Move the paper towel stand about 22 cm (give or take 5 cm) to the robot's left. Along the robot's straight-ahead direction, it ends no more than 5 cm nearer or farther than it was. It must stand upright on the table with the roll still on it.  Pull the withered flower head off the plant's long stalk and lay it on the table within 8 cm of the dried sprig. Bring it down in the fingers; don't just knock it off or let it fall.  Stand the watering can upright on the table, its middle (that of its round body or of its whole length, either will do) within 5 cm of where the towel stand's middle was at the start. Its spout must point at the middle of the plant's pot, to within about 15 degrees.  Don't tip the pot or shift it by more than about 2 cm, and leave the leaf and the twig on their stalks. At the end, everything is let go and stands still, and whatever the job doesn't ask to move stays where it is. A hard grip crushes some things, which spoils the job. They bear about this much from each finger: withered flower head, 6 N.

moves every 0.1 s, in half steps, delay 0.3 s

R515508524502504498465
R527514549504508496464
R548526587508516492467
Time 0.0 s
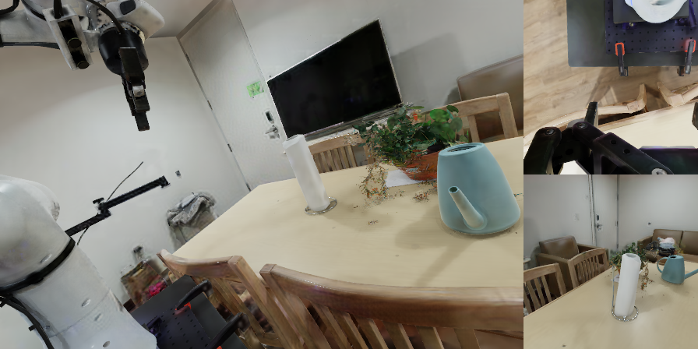C513 R445488373492595468447523581084e356429324

R563534616510522490475
R574536634512526490484
R580534640512526490493
R584532642512528490500
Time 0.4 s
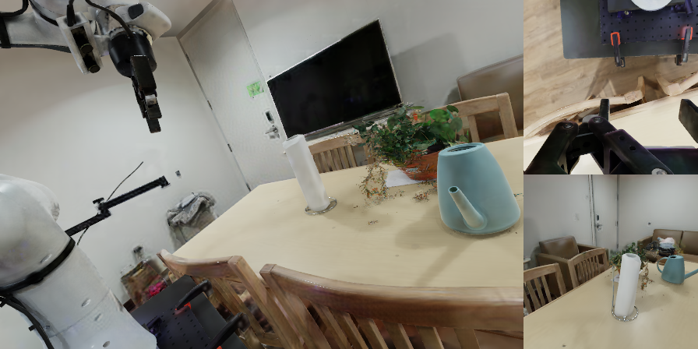C513 R450492382495596472451522585056e360426327

R586530642512528490500
R586530642514528492500
R586530644514528492500
R586530644514528492500
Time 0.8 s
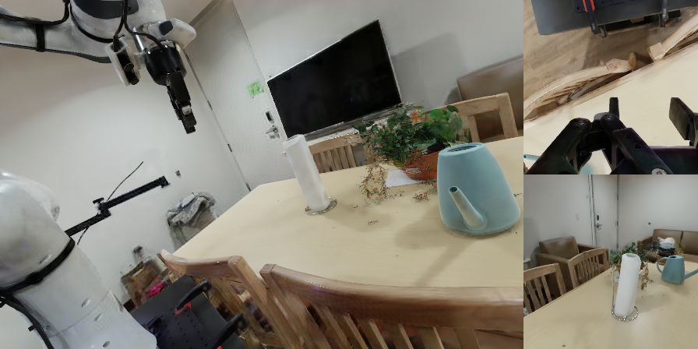C513 R461498401499598479463519591049e371421336

R586532644514528492500
R584532646514528490500
R586534644514528490500
R590534642512528490500
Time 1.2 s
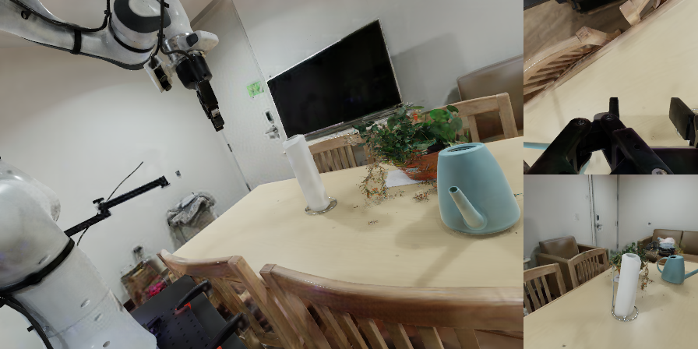C513 R472504421503599486475515596049e385418346

R592534640512528488500
R596534642512526488500
R594536642512526488500
R594536644512526488500
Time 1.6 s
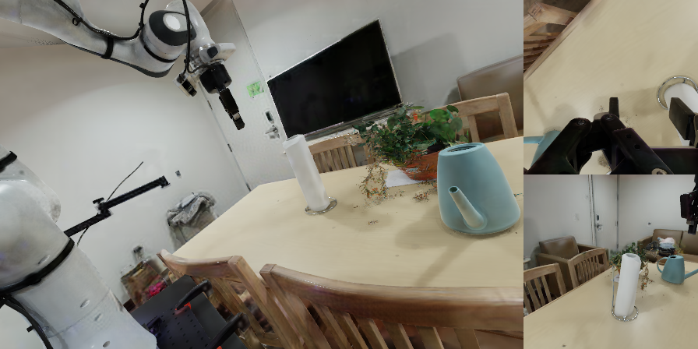C513 R483510441508599493489508599049e399419357

R592536648512526488500
R590536648512526488500
R590536648512526488500
R579532630510524488500
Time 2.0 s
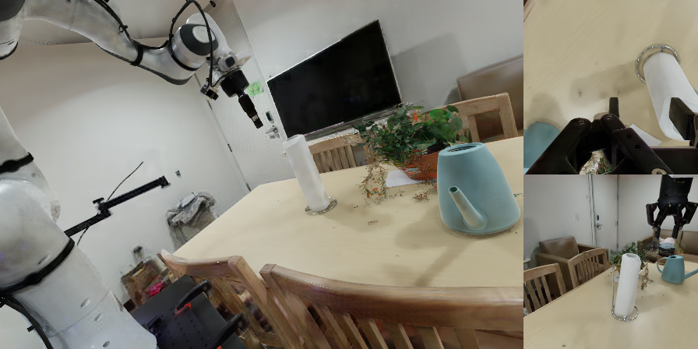C513 R495515460514599498501502600049e413425367

R573528610508520490500
R554516575506514492500
R539506545502510494500
R527496523500506496500
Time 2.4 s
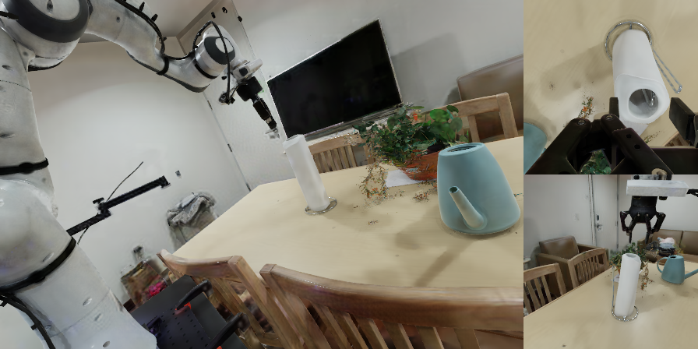C513 R504521478519598502512496599049e424432377

R518490512500504496500
R514490506
R510494502
R508498502
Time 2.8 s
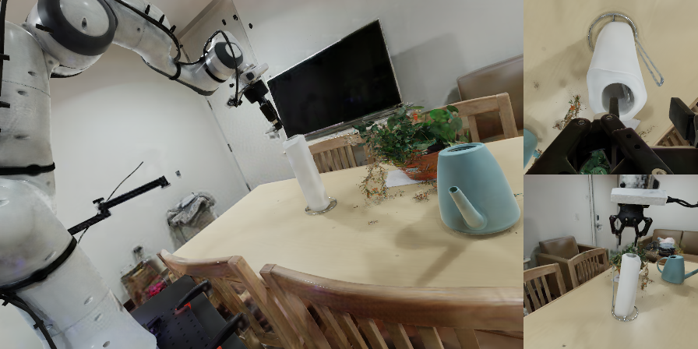C513 R507523483520598503514494599049e428437382

hold
hold
hold
hold
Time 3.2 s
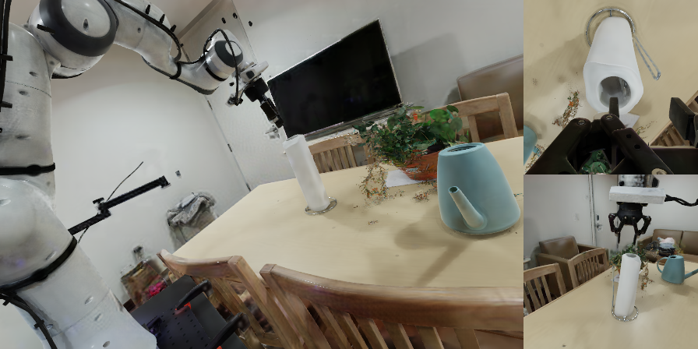C513 R509522484521598503515494599049e429437382

hold
hold
hold
hold
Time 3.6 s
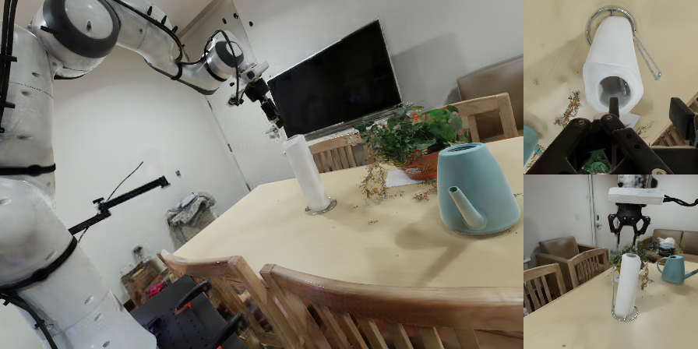C513 R509522484521598502516494599049e429438383

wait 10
R508526498
R518552498
R524572497
R530584501502496500500
R526582503
R522574505
R520566505
R518560504
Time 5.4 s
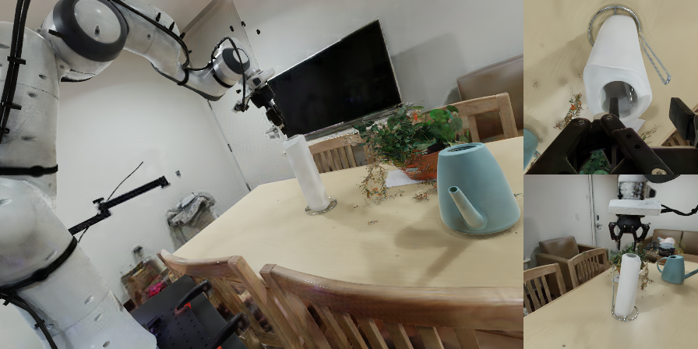C513 R512532483520598501516496599049e432441385

R514542504502498498460
R510526502502498498460
R506512504504498498460
R506504506504498498463
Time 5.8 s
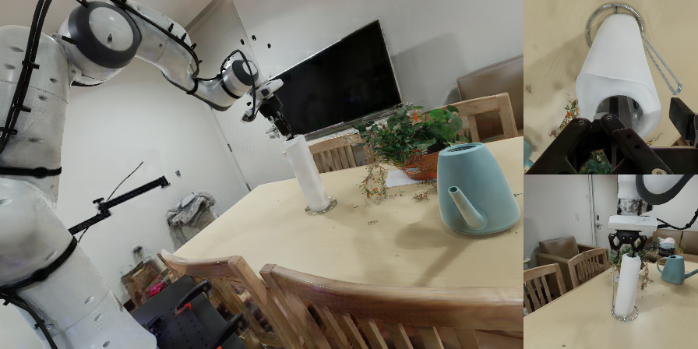C513 R514541483520598501515496599046e434444386

R506504504504498498471
R504504502504498498479
R504506500502500498486
R504506498502500498486
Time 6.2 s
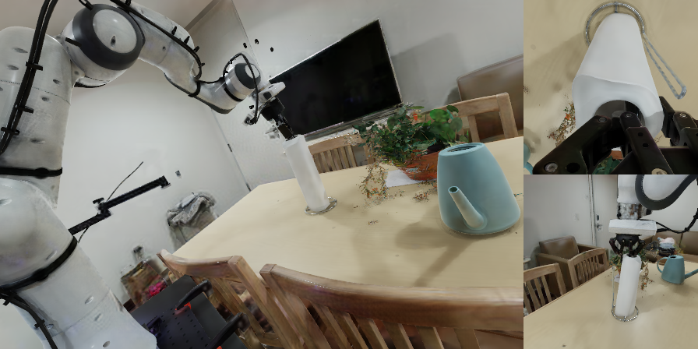C513 R514542484520598501515496599015e435445387

R502506498500500498486
R500506496
R500506496
R500506496
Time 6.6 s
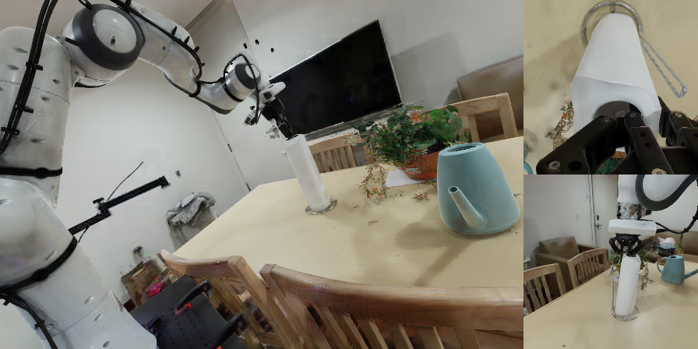C513 R515542484521598502515494599015e435445387

R490480508500498500490
R480454519
R451450553500480500490
R426446586500462500490
R407450612500450500490
R401456623498444500490
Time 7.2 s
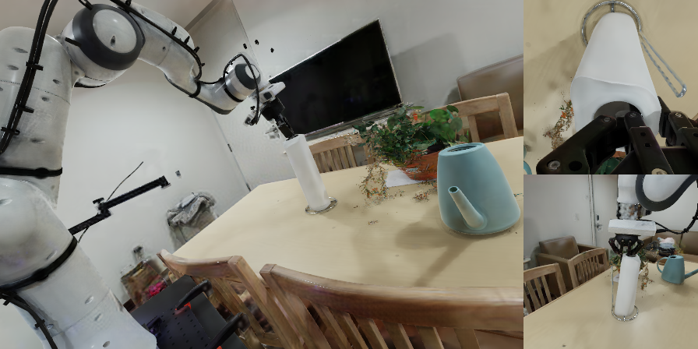C513 R514541486521598503513494599015e434445388

R405466627498442500490
R411474626498442502490
R417480628498442502490
R421482628498442502490
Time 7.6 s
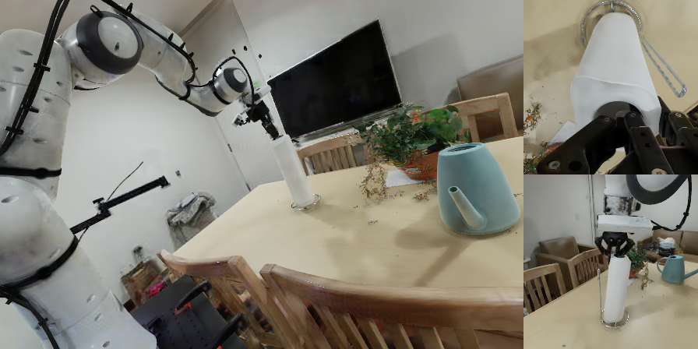C513 R498537502521597509487494599015e431446391

R435488614498448502490
R447492601498454502490
R468502575498470502490
R485508554500482502490
